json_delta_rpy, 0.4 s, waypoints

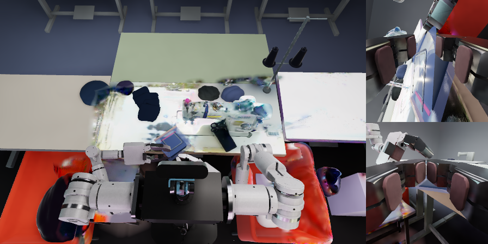R 311 43 53, 57 81 10, 82 -58 -1, 17. L 337 98 60, 11 -99 -13, -46 7 -89, 45. Camera -129 -10 1393, 46 2 -89, 2 -100 -1

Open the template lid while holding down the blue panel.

{"right": {"position": {"x": -0.6, "y": 0.1, "z": 0.0}, "rotation": {"roll": 0.6, "pitch": -0.1, "yaw": 0.2}}, "left": {"position": {"x": 0.0, "y": 0.0, "z": -0.1}, "rotation": {"roll": 0.2, "pitch": 0.1, "yaw": -0.2}, "grip": 0.50}}
